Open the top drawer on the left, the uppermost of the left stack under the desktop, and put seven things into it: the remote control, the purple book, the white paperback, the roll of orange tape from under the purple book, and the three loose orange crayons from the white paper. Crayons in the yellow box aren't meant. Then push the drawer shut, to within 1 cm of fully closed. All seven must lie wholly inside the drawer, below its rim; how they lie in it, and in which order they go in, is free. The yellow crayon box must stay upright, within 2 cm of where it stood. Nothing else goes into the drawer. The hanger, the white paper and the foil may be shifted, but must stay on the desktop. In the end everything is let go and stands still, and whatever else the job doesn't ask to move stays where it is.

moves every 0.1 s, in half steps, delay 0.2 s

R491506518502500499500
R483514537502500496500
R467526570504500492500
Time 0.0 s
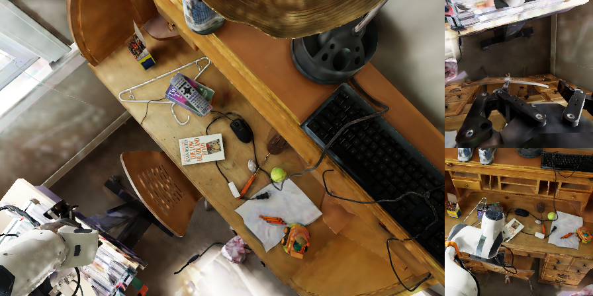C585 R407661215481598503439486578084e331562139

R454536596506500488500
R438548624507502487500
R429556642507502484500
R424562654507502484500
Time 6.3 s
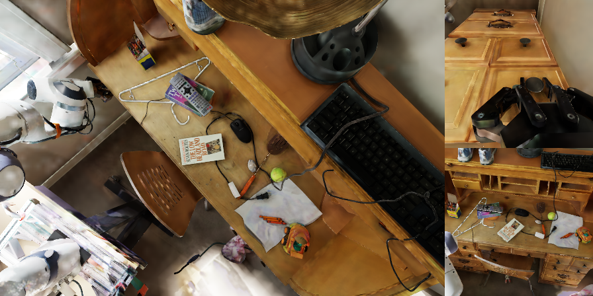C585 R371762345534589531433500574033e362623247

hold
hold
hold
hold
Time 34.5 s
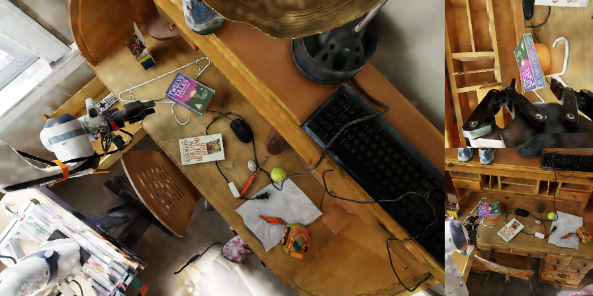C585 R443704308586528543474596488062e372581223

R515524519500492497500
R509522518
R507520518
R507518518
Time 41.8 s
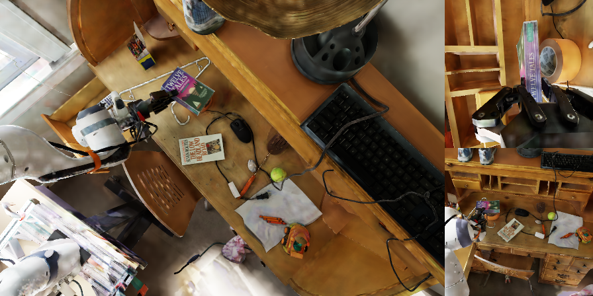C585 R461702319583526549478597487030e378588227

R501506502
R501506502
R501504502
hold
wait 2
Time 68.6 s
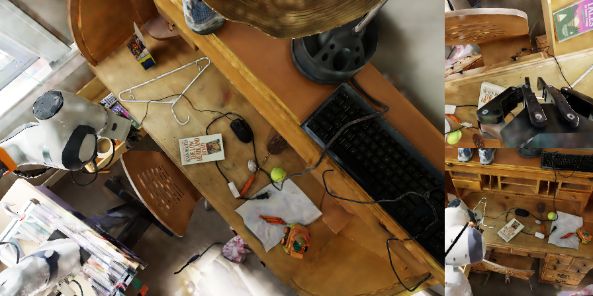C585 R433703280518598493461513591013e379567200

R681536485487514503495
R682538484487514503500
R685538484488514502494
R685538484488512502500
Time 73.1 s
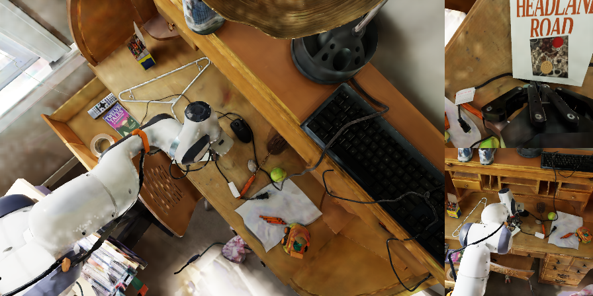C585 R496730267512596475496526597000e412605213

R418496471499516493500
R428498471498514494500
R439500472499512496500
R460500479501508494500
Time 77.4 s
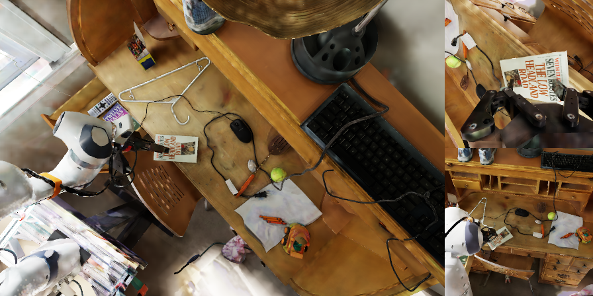C585 R444719268562577487425564519076e380574212

R469528474497480500507
R478524479500486500500
R487512490500492500500
R496506498
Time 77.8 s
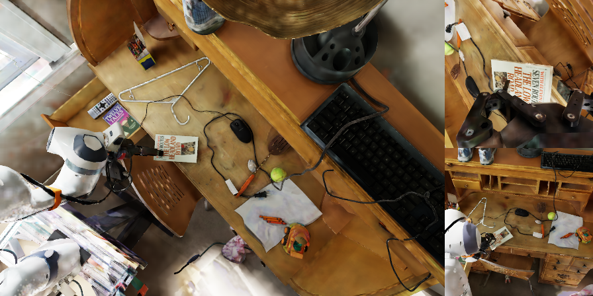C585 R438724264564577493424564507083e379574212

hold
R502500506
R502500506
R502500506
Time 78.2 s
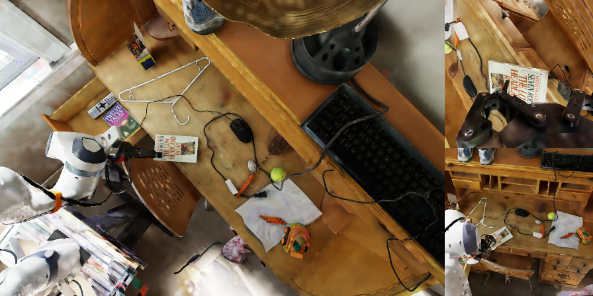C585 R437725263564577494424564505083e378574212

R504500505
R504500505
R503500503
R501500504
R501500504
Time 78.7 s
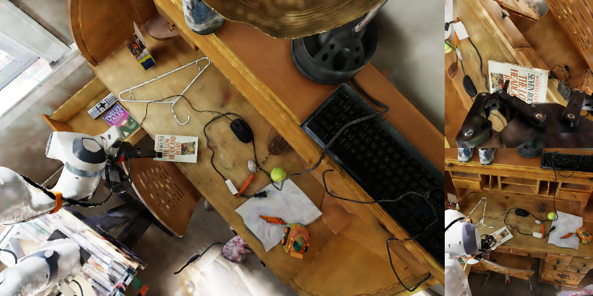C585 R437725263564577494424564505083e378574212

R501500504
R503500503
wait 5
R511516501
R522530502
R537546501
R545556502
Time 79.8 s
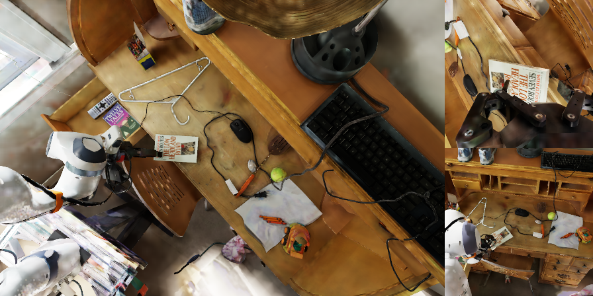C585 R438725263564576494424565505083e379575213

R542552502
R535546502
R524530504
R512518506
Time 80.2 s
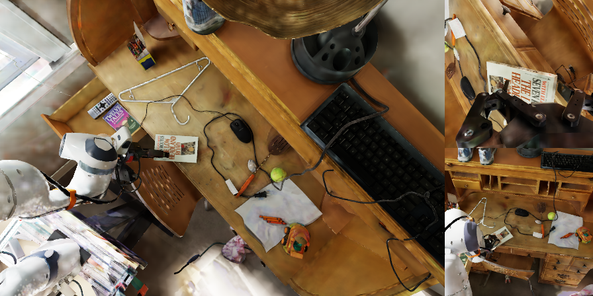C585 R444731263565576494424565505083e382579217

R507500505501500502483
R505488503501500502483
R506478501501500502470
R506470498501500502479
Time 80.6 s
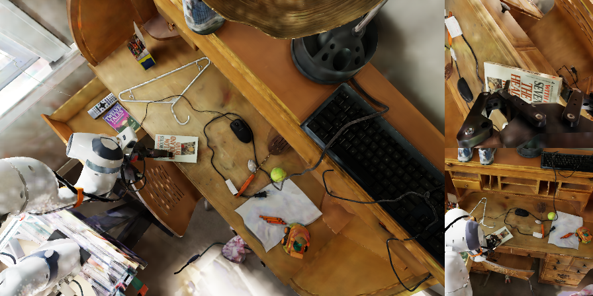C585 R446733264565576494424565505071e383581218

R503462495500500503467
R500460490498500504471
R498454488498500504460
R500444490498500504460
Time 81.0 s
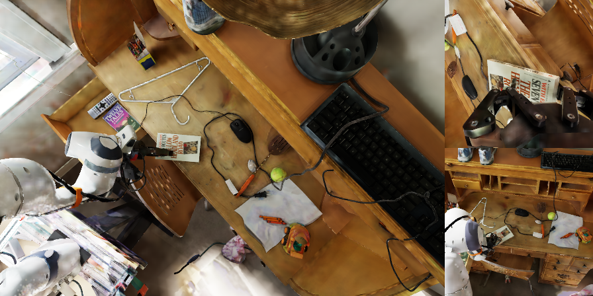C585 R447730265565576495425566506059e383579217

R511426501498502504460
R523410512500504503460
R538394528498504504460
R549390538498506504460
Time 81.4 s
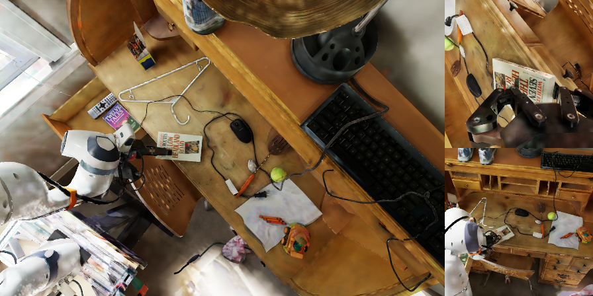C585 R448724266565576495425565506047e381576214

R554396544495506504460
R556402547495506504466
R545422540494504502471
R533440535493504503476
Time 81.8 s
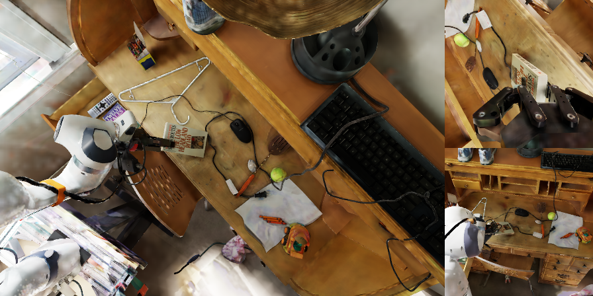C585 R456707273565576494425565510026e379571208

R520458522493504503479
R517466515491504502479
R511478504491504502479
R507486497491502502490
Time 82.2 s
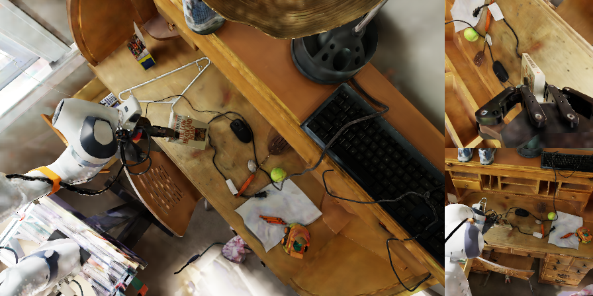C585 R461698280564576494424564512021e379570207

R504492492491502502490
R501496489494502502490
R501496489494502502490
R500496490494502502490
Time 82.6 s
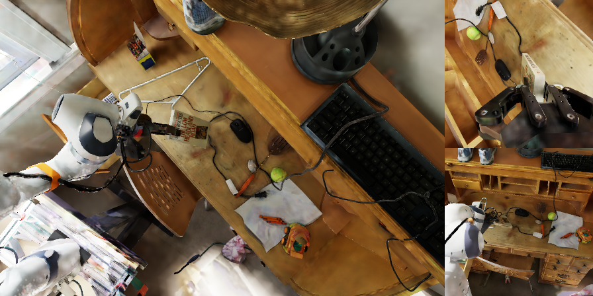C585 R462697281564576493425565512021e379571207

R499496493494502502490
R499494496
R500494497
R502496499
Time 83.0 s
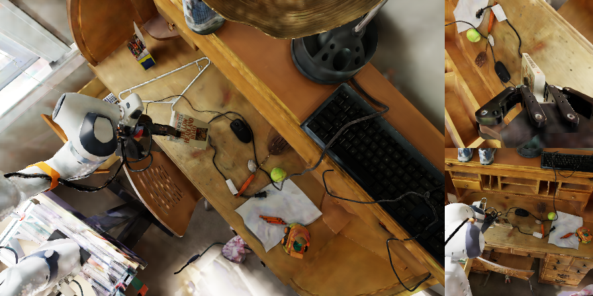C585 R462697280563577491424564511021e379571207

hold
hold
hold
hold
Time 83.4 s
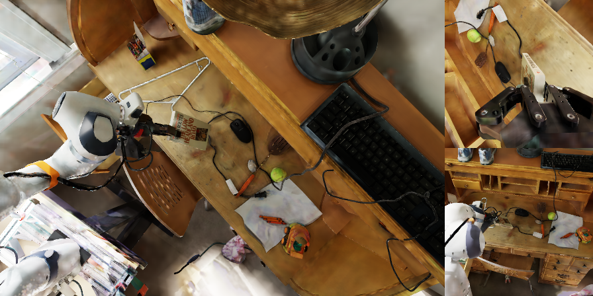C585 R463696280563577490424564511020e379570207

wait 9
R482496509
R467490519
R435480540500498500490
R411470556500496500490
R380460574499494498490
R360454582499492498490
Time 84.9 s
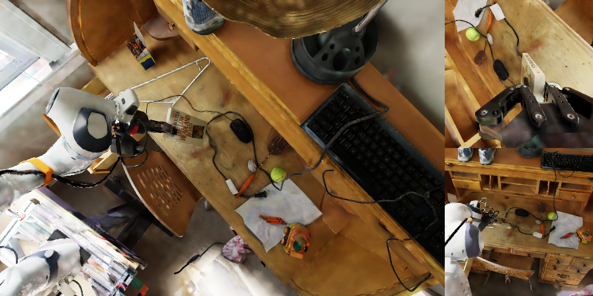C585 R458695283563577491423563511020e378570207

R343454573499492498490
R333458560500494500490
R329466533500494500490
R325472510
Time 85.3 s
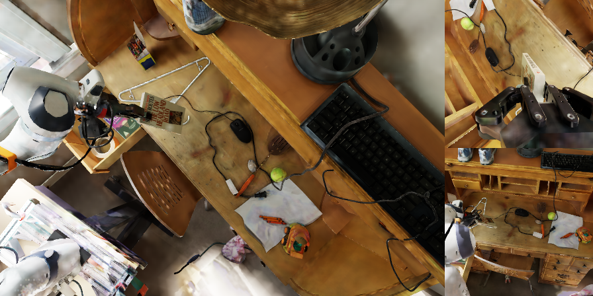C585 R436689296563578493423563507020e370567207

R321480482502496499490
R321484462
R322486448503496497490
R324488441504496499490
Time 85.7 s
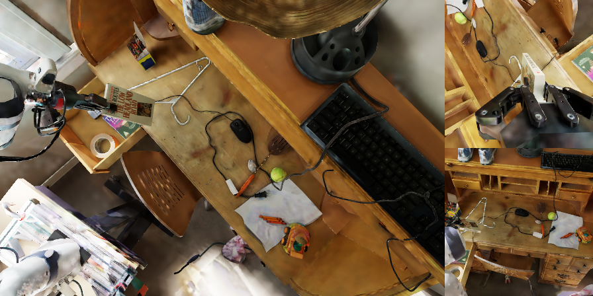C585 R408685300562578495422562502020e362565204

R325492438
R327496439504498499490
R338526445504496499490
R347556454504496499490
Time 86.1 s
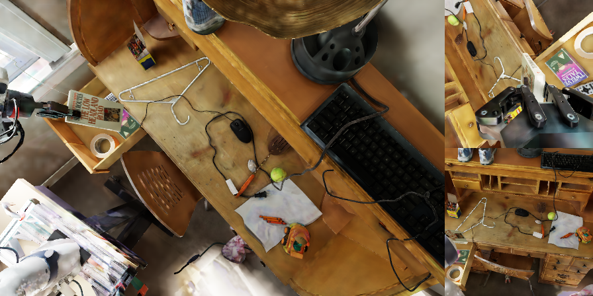C585 R379684293562579498421562499020e354561199

R399608471504496499490
R446652490
R502670519503500500490
R535678541
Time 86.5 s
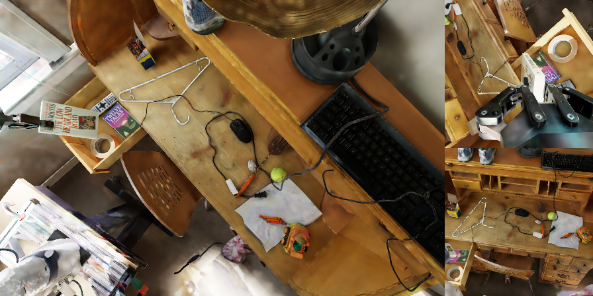C585 R356691286562579501422562496020e349562200

R563660559
R577638574
R580618577505500503490
R576606575507500502490
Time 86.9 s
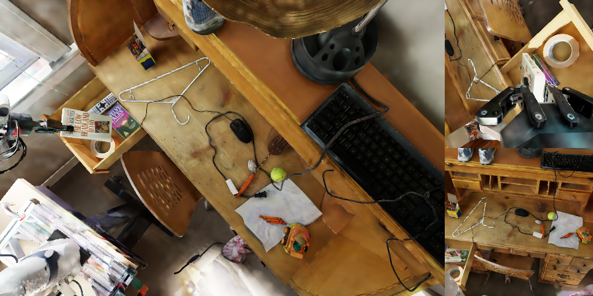C585 R361712288562578500422562494020e351570214

R563592565507500502490
R552584558507500502490
R536568548507500502490
R525556541507500502490
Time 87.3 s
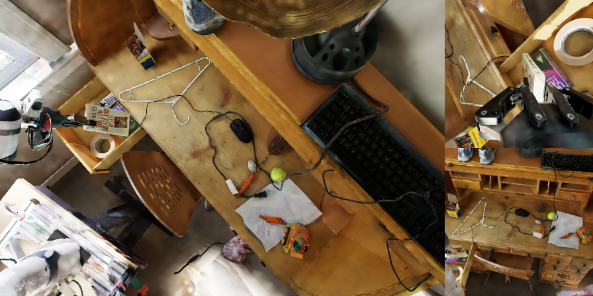C585 R374726296562578500422562495020e356580226

R514542530507498502490
R506532523507498502490
R502524519507498502490
R500520516507498502490
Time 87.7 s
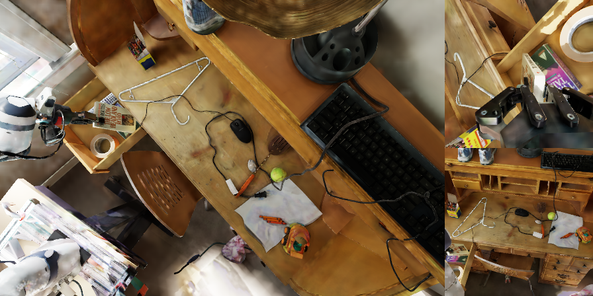C585 R377730299562578499422562495020e357584229

R491530515507498502514
R480542513507498502512
R475556510506500501528
R471564508504500502521
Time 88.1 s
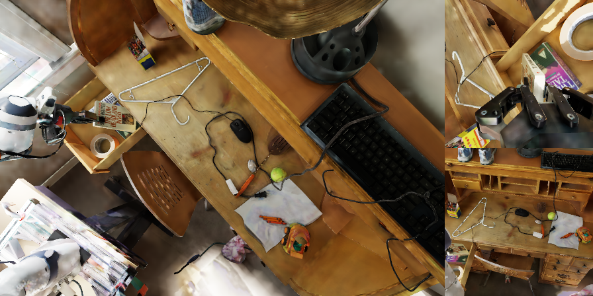C585 R377731300562579501422562495024e357585230

R468572508503500500528
R469576509503500500519
R466584509504500499521
R462592510504500499512
